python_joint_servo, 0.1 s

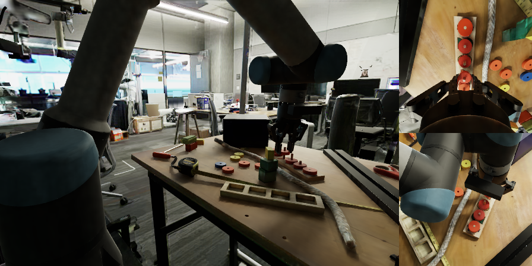R joints -193 -65 99 -124 -84 105, 630 17 52, 4 10 -99, -89 46 1, 33. Camera -1 -319 250, 61 76 -21, 78 -63 -2
arm.servo_j([-3.370, -1.141, 1.723, -2.172, -1.467, 1.825])
arm.gripper.move(0.033)

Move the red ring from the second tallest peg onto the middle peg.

arm.servo_j([-3.370, -1.177, 1.692, -2.112, -1.467, 1.825])
arm.gripper.move(0.000)
